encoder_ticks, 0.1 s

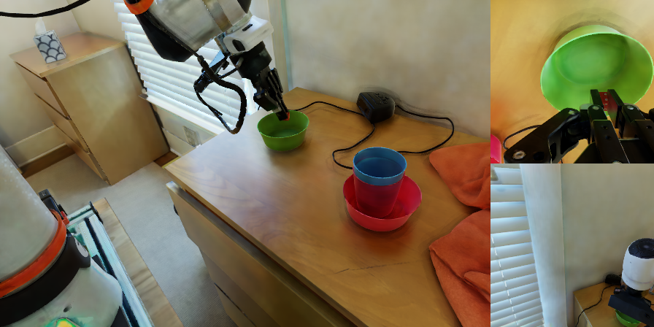R joints 8 15 7 -136 -50 152 111, 517 113 75, 24 -27 -93, 78 62 2, 14. Camera 117 -385 434, 39 69 -61, 79 -59 -17
2142,2214,2132,502,1474,3777,3313,14

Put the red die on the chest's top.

2143,2201,2138,498,1483,3755,3306,0
